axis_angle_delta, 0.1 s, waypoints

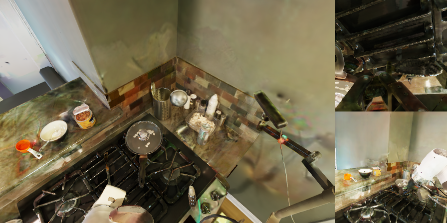R 447 54 151, 51 -19 -84, 34 94 0, 64. Camera 166 1 868, 48 -44 -76, -68 -74 -1

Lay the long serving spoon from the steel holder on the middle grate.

position: -1.1 -0.4 -5.0; rotation: 0.05 0.76 -0.65 2.0; gripper: 2.3
